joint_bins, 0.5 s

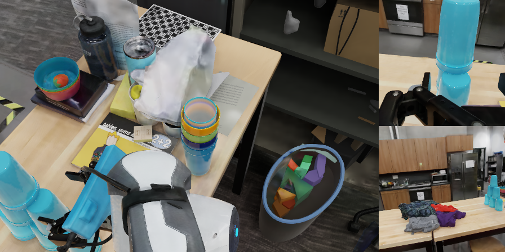R joints -79 -12 31 -142 106 129 51, 333 485 283, -2 94 -34, 100 3 0, 88. Camera 145 159 910, 54 20 -82, 35 -94 0

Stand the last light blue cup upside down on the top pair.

126 128 129 127 128 127 128 255
